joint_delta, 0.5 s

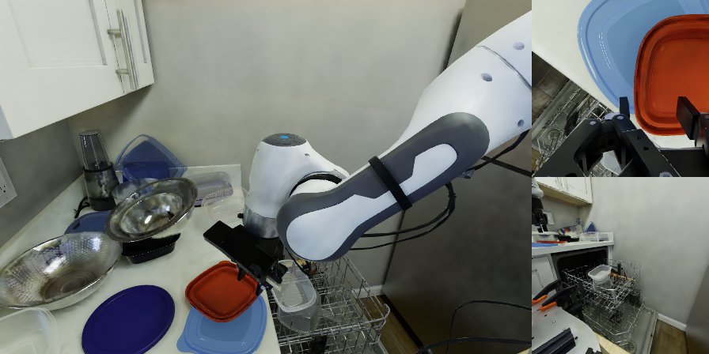R joints 41 -2 12 -136 -1 145 108, 331 431 99, 11 14 -98, 79 59 17, 48. Camera -81 528 551, 87 -27 -42, -29 -96 2

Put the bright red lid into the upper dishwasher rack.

R500578499503474570536499
